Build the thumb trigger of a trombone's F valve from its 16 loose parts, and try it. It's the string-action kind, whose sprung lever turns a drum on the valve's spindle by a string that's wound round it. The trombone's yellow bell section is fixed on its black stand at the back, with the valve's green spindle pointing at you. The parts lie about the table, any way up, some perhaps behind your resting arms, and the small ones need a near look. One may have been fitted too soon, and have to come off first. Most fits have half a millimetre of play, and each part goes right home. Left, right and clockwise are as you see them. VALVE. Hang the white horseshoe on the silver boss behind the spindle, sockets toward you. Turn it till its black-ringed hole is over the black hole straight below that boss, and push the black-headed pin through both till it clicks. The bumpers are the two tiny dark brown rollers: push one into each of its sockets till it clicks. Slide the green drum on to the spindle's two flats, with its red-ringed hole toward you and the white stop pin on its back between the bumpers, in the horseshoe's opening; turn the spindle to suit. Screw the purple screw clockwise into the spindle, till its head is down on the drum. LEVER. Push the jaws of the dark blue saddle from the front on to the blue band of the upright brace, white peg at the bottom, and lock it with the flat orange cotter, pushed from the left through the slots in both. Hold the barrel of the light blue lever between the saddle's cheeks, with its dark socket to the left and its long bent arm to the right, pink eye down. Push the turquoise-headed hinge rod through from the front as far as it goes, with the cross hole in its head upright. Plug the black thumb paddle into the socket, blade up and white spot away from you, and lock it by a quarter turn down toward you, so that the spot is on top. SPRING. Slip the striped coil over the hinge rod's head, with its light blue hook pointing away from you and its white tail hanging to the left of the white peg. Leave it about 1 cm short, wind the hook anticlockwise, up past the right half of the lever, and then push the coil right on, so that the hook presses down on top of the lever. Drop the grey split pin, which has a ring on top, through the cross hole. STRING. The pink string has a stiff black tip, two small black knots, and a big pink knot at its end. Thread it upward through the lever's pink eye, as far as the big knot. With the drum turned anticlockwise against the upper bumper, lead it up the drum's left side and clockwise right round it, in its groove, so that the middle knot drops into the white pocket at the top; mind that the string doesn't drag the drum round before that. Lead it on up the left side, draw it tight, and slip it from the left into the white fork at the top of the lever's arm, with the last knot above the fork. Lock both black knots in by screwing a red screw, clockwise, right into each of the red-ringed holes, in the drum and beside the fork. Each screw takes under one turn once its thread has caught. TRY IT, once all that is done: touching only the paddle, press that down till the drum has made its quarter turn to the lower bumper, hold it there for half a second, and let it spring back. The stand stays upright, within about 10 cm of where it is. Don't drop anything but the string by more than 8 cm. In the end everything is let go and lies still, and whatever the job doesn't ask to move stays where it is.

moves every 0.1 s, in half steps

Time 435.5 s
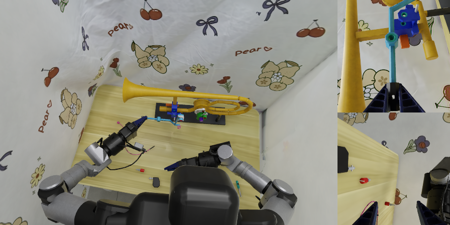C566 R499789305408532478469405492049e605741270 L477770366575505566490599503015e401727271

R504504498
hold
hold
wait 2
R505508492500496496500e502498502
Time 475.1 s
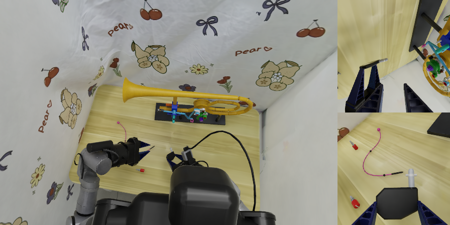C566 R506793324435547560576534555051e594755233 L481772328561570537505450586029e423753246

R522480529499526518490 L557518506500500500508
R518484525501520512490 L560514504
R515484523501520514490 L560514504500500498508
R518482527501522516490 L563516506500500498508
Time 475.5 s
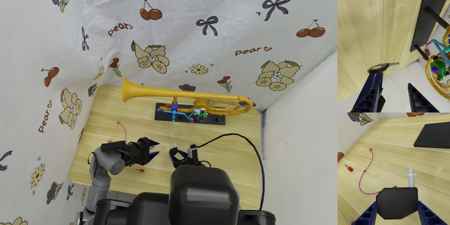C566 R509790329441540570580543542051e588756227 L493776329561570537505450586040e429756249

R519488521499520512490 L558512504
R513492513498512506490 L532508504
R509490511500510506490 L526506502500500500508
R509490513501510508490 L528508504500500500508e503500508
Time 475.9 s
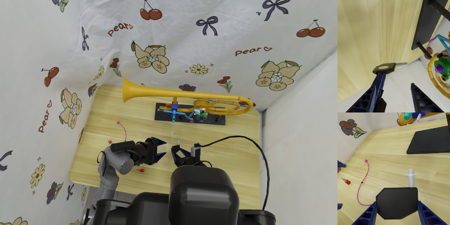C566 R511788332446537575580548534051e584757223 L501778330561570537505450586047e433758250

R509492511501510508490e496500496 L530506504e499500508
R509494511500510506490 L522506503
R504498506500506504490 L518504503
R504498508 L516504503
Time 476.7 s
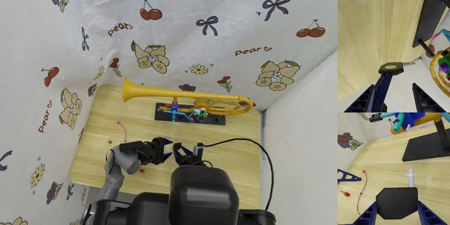C566 R513787334450535580580553527051e581757221 L507780331562570536505450586050e433758253

R504496506500502502490e515500509 L508502501
R500494504 L506500502
hold
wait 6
L506510506496498496500
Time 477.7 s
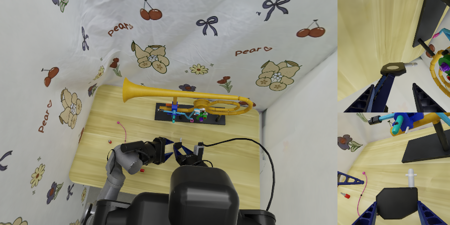C566 R514786335451534580580553527051e582757222 L509780331562569537505450587050e434758253

L513518509492496493500
L510516505492498495500
L510512505
L510512505e491496509
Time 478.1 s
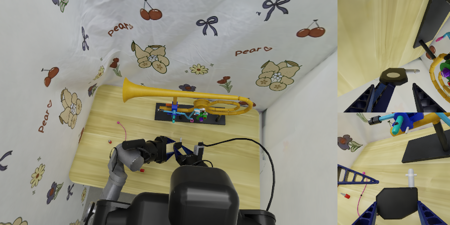C566 R514786335451534580580553527051e582757222 L511783333564569535502454589050e436758254

L510510505500500498500e488494507
L504508502
L504506502
L506508502
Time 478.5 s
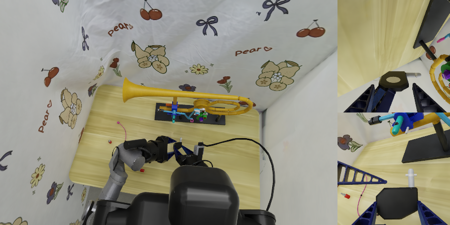C566 R514786335451534580580553527051e582757222 L512785333564569535501454589050e435758255

L506508504
L506506504
L506506502e491496509
L504504500e488496507
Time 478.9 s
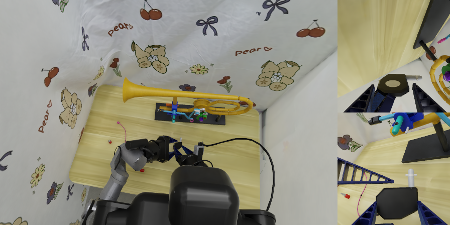C566 R514786335451534580580553527051e582757222 L514786334564568535501454589050e435758256

hold
L500500500500500500460
L500500500500500500460
L500500500500502500464
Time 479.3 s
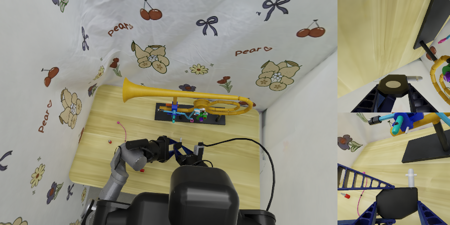C566 R514786335451534580580553527051e582757222 L514786334564568535501454589037e434758256

L500500500500502500464
L500500500500500500464
hold
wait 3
R500500500500500500514
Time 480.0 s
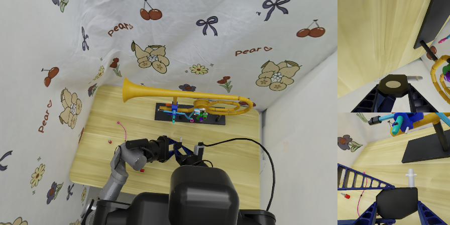C566 R514786335451534580580553527051e582757222 L514786334564568534502454589037e434758257

R500500500500500500510
R500500500500500500507
hold
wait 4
R507496488
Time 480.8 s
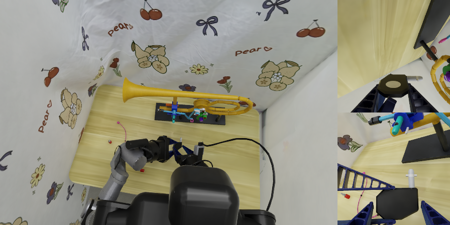C566 R514786335451534580580553527060e583757222 L514786334564568534502454589037e434758257

R514490475
R519468489498498504500
R519444509496496506500
R513456513
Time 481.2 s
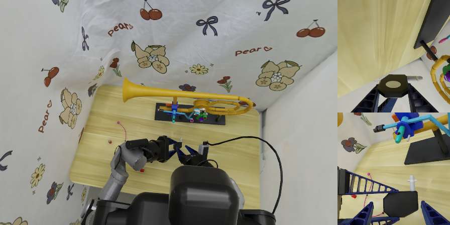C566 R517778334448534579578556527060e588756223 L514786334564568534502454589037e434758257

R508460524500498502500
R508456536496496504500
R511442545500494506500
R513450549498494506500 L490490507503508508490
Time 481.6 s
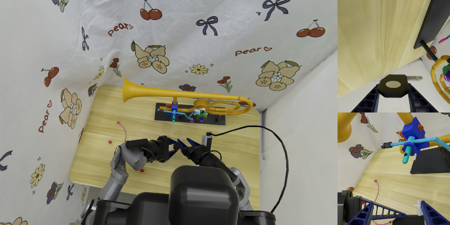C566 R519769341444533576575560529060e593755234 L513786334564569533503454589037e434757258

R514456555496494506500 L483480513503516516490
R514460557498494506500 L481474521507516516490
R518478563497494508500 L481474521507516516490
R518492569495492508500 L481476519505518518490
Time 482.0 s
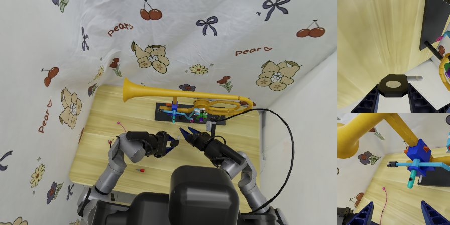C566 R521762352437531571568566532060e600752248 L509782337559576528520453586037e430753269

R520500569496494506500 L483476519507518516490
R514500539 L479474521507520520490
R509504511 L474470526508524524490
L474468528509526523490
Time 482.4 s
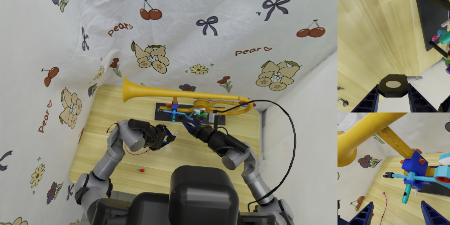C566 R523761359435530570567567532060e603749256 L504776341551583523541453578037e428746282

L474474526508526526490
L474476526508526526490e484438563
L474476526508526524490e482434559
L472480528510526525490
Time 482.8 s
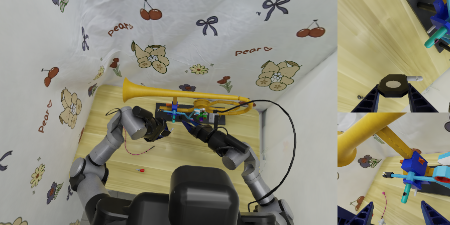C566 R523762359435530570567567532060e603749256 L498771346539590519564458565037e426734294

L474482526508526526490
L473482524508526526490
L472484526508524526490e492432539
L472486526508524524490e490428537
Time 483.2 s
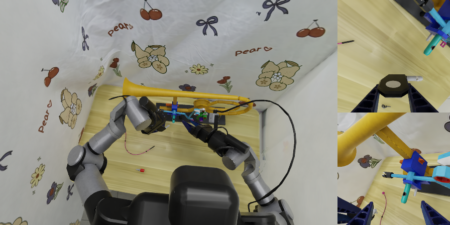C566 R523762359435530570567567532060e603749256 L492767351526595518582469548037e426723302

L470488528510526525490
L474490526508526526490
L472490526508524526490
L472492526508524526490e503444522
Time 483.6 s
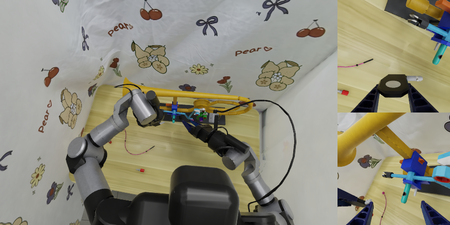C566 R523762359435530570567567532060e603749256 L486765356512597520594483529037e428714307

L471494524508526526490e501442520
L470496528510526525490
L472500526508524524490
L471500524508524526490
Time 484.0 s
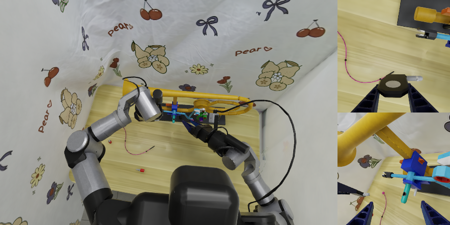C566 R523762359435530570567567532060e603749256 L480765362498597525600499510037e430706310

L472502526508526526490e509462509
L476506532506524524490e511462511
L475506542507520522490
L491510541505510512490
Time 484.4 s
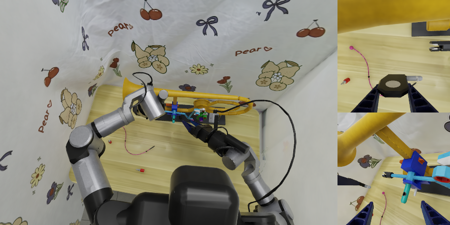C566 R523762359435530570567567532060e603749256 L475766368488594531599515494037e432701312

L498510536
L500508532
L500506526
L501506520e512486505
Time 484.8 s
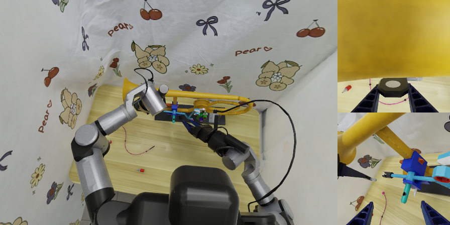C566 R523762359435530570567567532060e603749256 L476768374487594531599516493037e436701314

L501504518e508486505
L497502516
L501504512
L501504512
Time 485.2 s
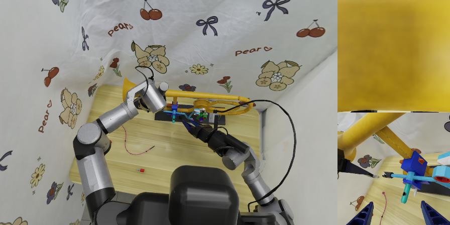C566 R523762359435530570567567532060e603749256 L476768377487594531599516494037e438700314

L501502512
L501502512
L501502508
L498500504
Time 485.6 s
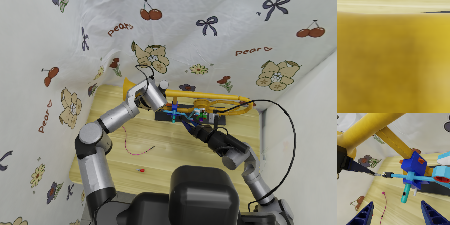C566 R523762359435530570567567532060e603749256 L476769378487594531599516494037e439700315

hold
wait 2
L504502504498498500490
L508502501494496500490
L512504499494494498490
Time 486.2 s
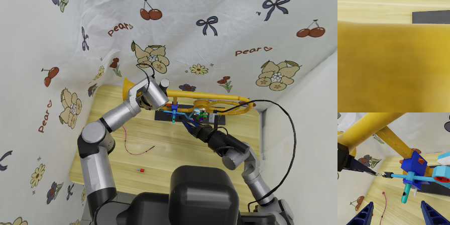C566 R523762359435530570567567532060e603749256 L477769379487595529599515495037e442700315

L506502500496494498490
L504502500
L506500500498498500490
L508500499
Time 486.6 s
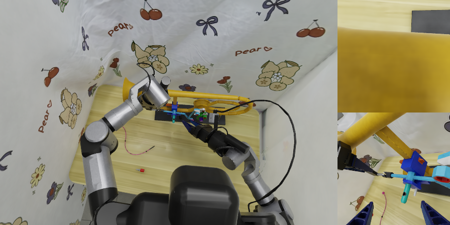C566 R523762359435530570567567532060e603749256 L478770379486595527599515497037e444700316

L508500499
L506500500
L506500498
L508502497
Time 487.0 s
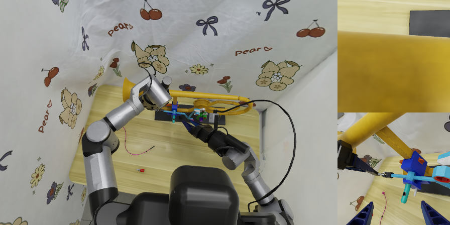C566 R523762359435530570567567532060e603749256 L479770379486596526599515497037e445700316

L510502499e510490503
L508500499e508488503
L508500501
L512502499
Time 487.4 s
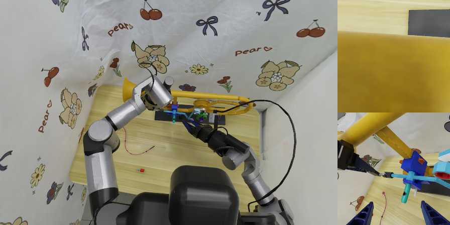C566 R523762359435530570567567532060e603749256 L480770378486595526599516498037e447699316

L514502499
L516500499
L500500500500500500490
hold
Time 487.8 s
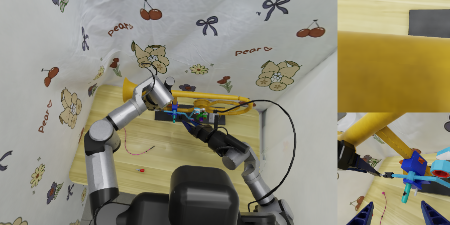C566 R523762359435530570567567532060e603749256 L480770378485595526599516498037e447699316

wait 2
L504498500
L504496500500502498490
L506496500
L510498501
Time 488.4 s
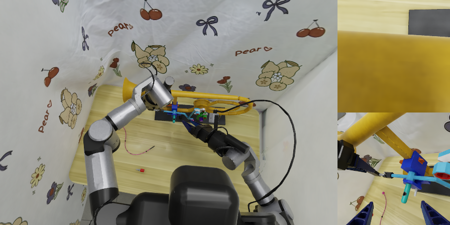C566 R523762359435530570567567532060e603749256 L480770378485595526599516497037e447699316

L512500501
L516500499
L518500499
L520500499
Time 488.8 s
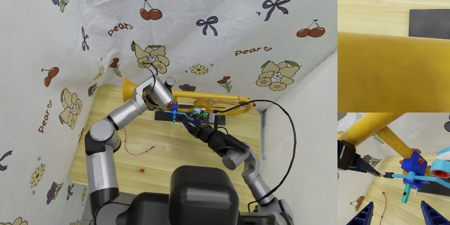C566 R523762359435530570567567532060e603749256 L480770378484595526599517498037e448699317

L524500498
L500500500500500500490
hold
hold
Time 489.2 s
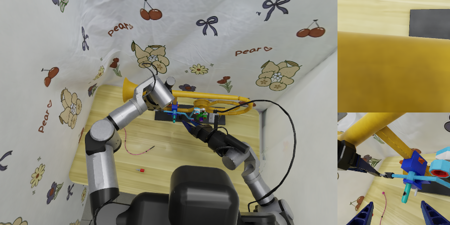C566 R523762359435530570567567532060e603749256 L480770378484595526599517498037e448699317

hold
hold
L506502500500496500490
L508502499502492500490
L508500499502498496490
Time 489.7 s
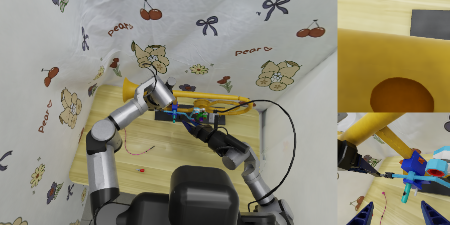C566 R523762359435530570567567532060e603749256 L480771378483595526598517502037e449699317

L508498499499506492490
L508500499498508496490
L510500499498510502490
L510500499500504506490
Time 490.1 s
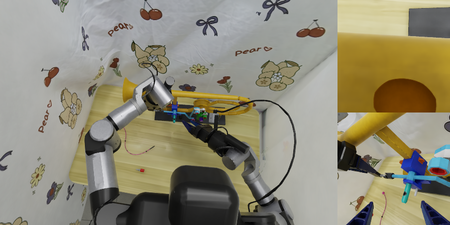C566 R523762359435530570567567532060e603749256 L480771378484595525598517497037e448699317

L510498499501498508490
L508498499500498502490
L506498502502498494490
L506500502501498492490
